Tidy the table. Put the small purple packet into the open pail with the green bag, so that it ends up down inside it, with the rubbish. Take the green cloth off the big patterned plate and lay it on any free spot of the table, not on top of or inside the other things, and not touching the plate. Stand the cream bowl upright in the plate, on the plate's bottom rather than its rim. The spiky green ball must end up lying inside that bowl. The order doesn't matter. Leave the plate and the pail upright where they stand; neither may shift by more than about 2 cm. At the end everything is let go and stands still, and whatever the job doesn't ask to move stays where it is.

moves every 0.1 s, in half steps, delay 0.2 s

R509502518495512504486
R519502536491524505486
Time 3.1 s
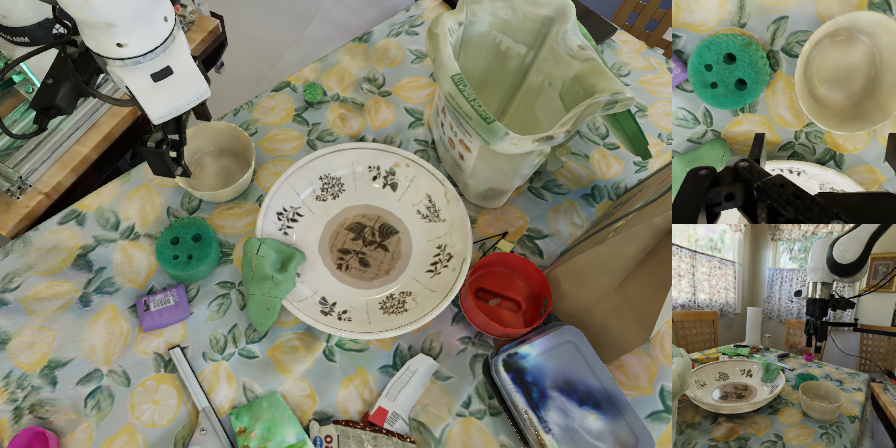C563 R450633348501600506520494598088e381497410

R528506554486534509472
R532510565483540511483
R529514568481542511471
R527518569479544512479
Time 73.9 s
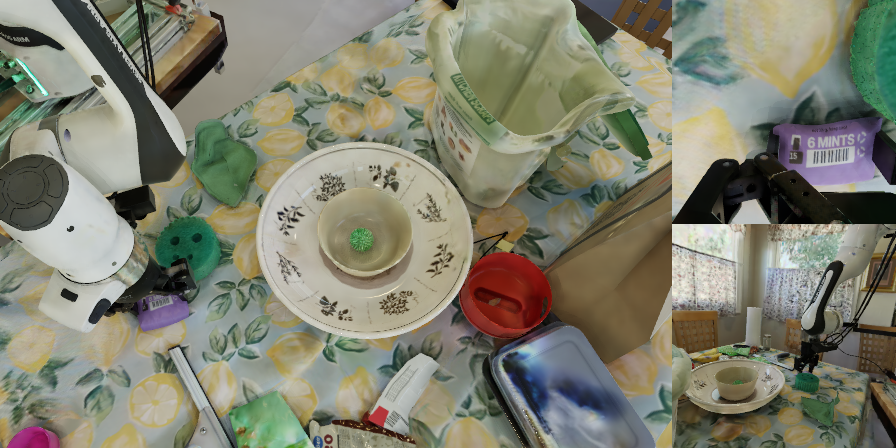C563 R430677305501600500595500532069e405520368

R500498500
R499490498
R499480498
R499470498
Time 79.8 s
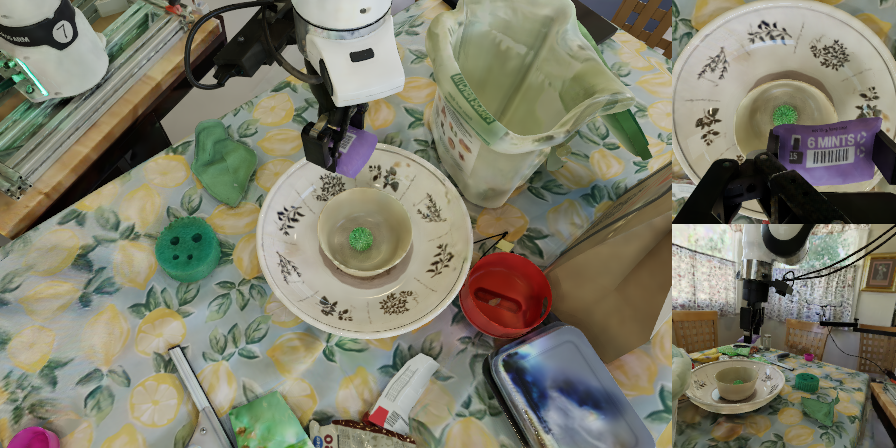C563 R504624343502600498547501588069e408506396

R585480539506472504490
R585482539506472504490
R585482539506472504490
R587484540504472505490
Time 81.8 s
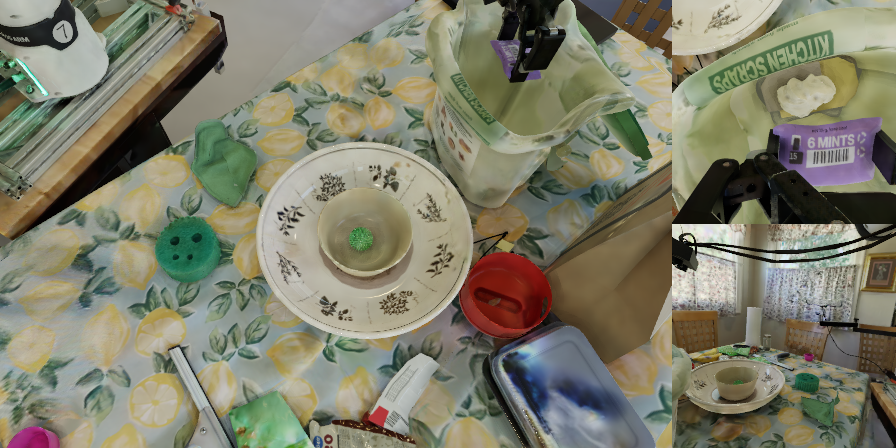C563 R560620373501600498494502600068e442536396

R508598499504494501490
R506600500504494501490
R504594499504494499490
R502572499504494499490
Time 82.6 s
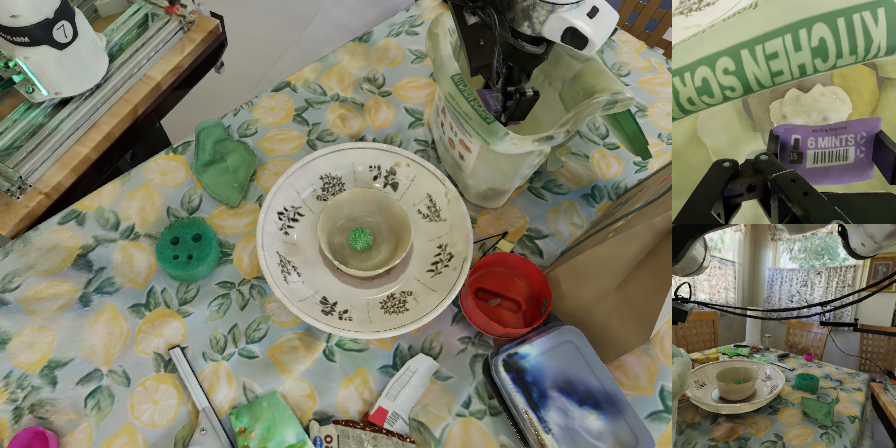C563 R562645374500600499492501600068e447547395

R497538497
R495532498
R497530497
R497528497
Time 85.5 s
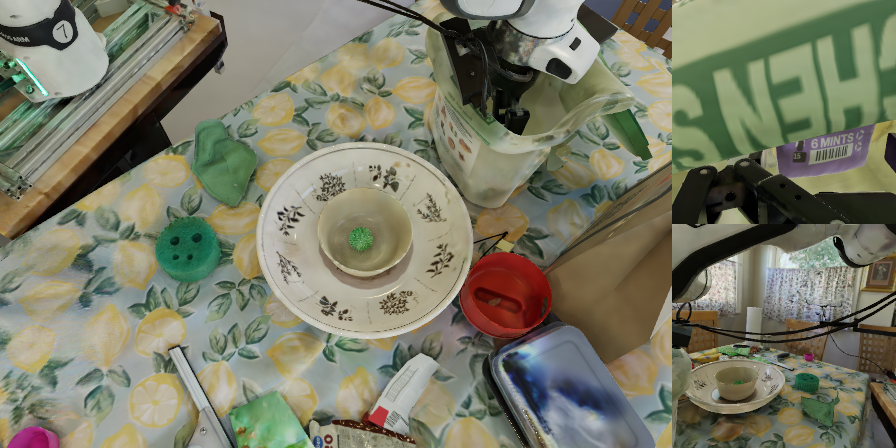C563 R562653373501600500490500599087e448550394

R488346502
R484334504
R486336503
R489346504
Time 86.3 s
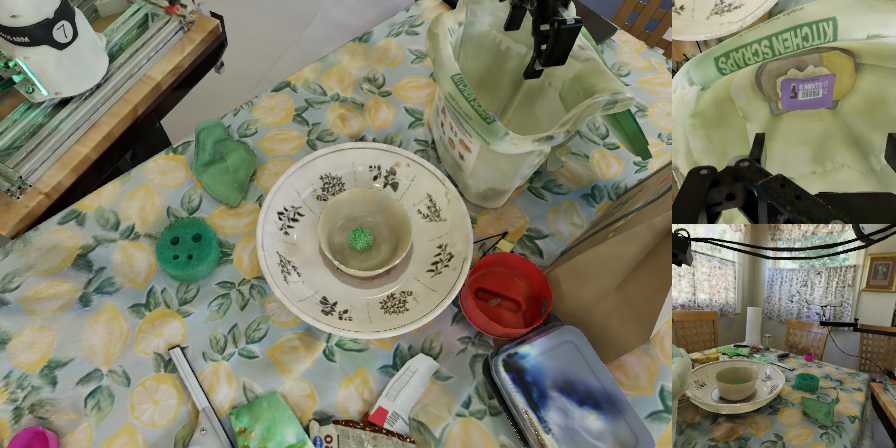C563 R562614373502600499490501599087e443538396

R496496499
hold
hold
hold
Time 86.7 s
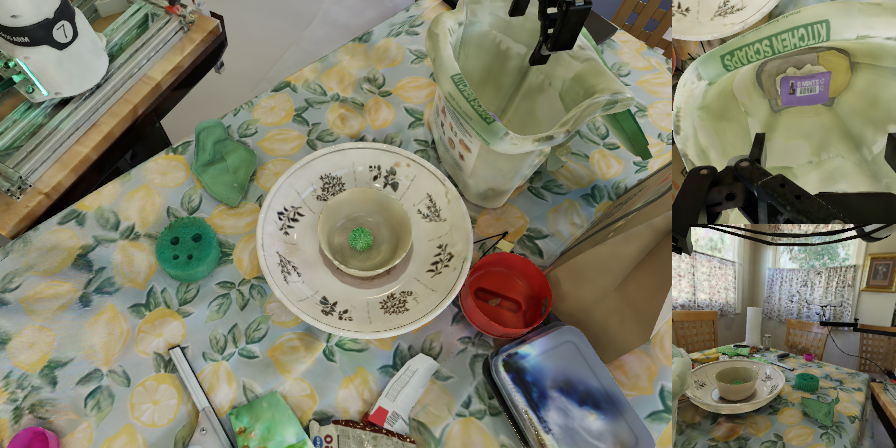C563 R562610373502600499490501599087e442537397

hold
hold
R504502501
R504502501
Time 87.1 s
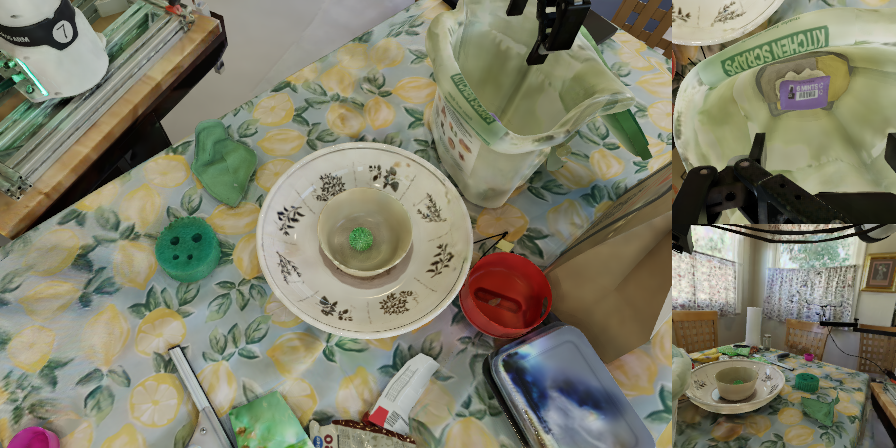C563 R561610373500600499490501599087e443537397

hold
hold
hold
hold
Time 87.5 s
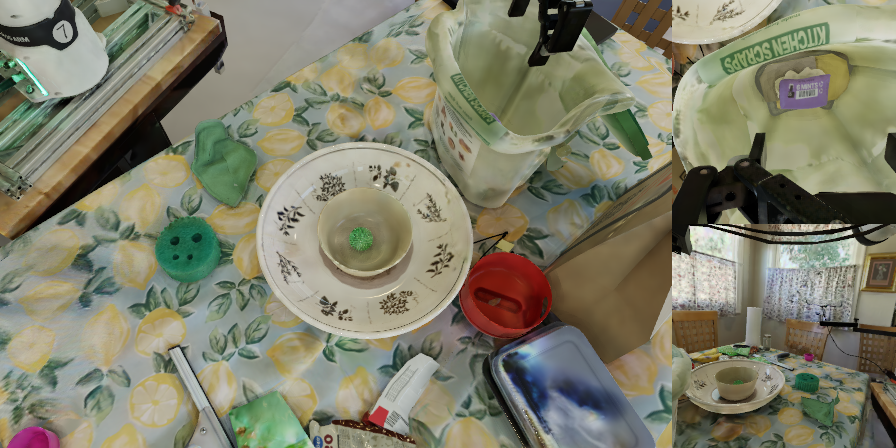C563 R562610373500600500490500599087e443539397

hold
hold
hold
hold
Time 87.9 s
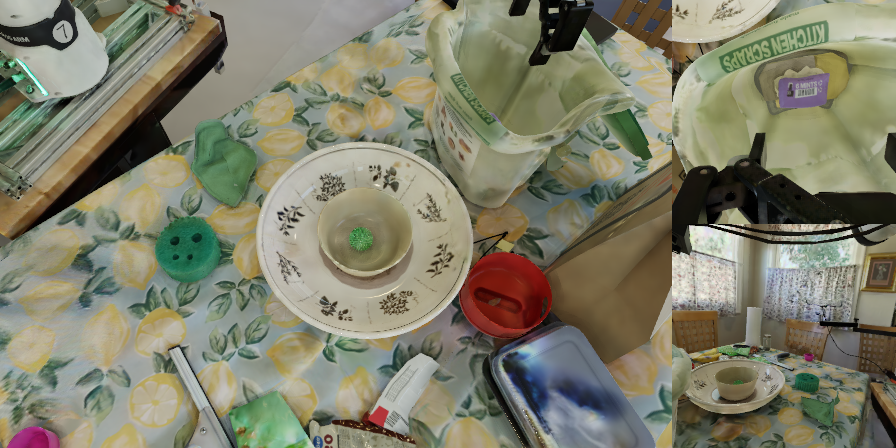C563 R562610374500600500490500599087e444539397

hold
hold
hold
hold
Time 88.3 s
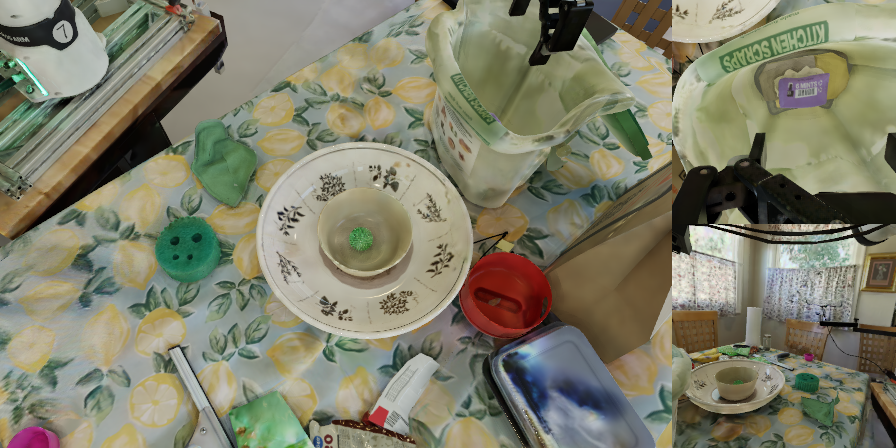C563 R562610373500600500490500599087e444539397

hold
hold
hold
hold
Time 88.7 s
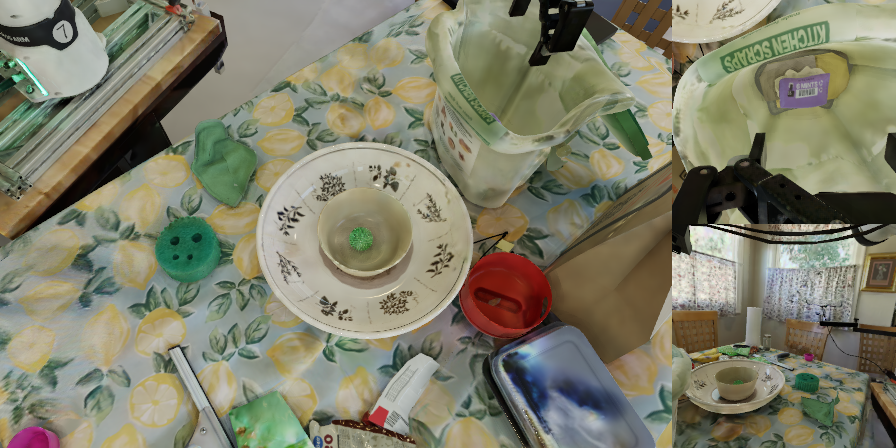C563 R562610373500600500490500599087e444539396

done
